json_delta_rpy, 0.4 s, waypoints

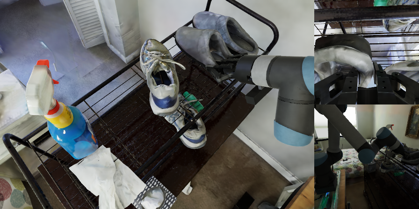R 644 -156 361, 77 1 -64, -1 100 0, 19. Camera 460 238 866, 34 -30 -89, -65 -76 1

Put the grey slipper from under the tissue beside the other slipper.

{"arm": {"position": {"x": 1.9, "y": -0.5, "z": -1.2}, "rotation": {"roll": 0.2, "pitch": 0.6, "yaw": -0.1}, "grip": 0.00}}
